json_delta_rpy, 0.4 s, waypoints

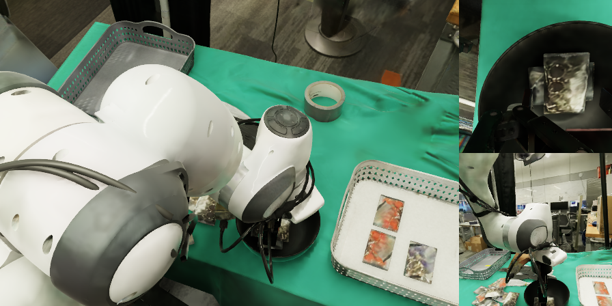R 415 -46 54, -1 0 -100, 91 42 -1, 70. Camera 10 -227 961, 45 32 -83, 58 -82 0

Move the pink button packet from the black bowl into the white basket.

{"arm": {"position": {"x": 2.0, "y": 2.5, "z": -25.0}, "rotation": {"roll": -0.2, "pitch": -0.8, "yaw": 0.1}, "grip": 0.87}}
